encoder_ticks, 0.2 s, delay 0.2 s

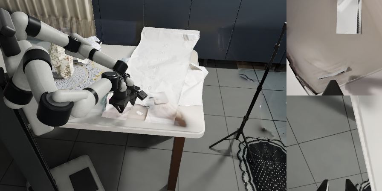R joints -52 87 -60 -138 -18 2 -72, 324 -216 175, 0 0 -100, 77 63 0, 14. L joints -48 3 -65 -73 18 67 -31, 457 -70 26, 5 -17 -98, -94 -33 1, 0. Camera 23 -939 985, 37 64 -68, 87 -50 0
1459,3043,1364,483,1839,2068,1233,14,1504,2080,1314,1214,2254,2812,1698,0

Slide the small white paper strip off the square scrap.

1459,3043,1364,483,1839,2068,1233,13,1506,2044,1314,1271,2234,2790,1683,0
